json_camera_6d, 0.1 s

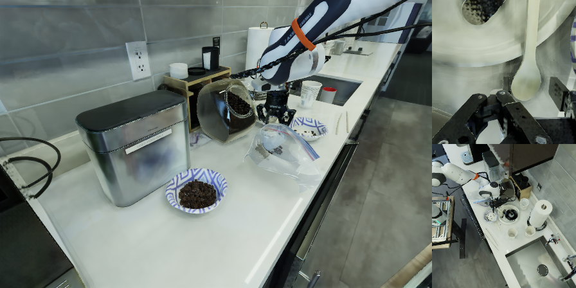R 220 -53 794, 6 83 56, 84 26 -47, 50. Camera 412, 0 -83 -55
{"arm": {"position": [0.220, -0.053, 0.794], "rotation": [0.537, -0.499, 0.680, 0.841, 0.262, -0.473], "gripper": 0.050}}

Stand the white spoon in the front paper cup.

{"arm": {"position": [0.218, -0.049, 0.801], "rotation": [0.523, -0.490, 0.697, 0.851, 0.254, -0.460], "gripper": 0.050}}
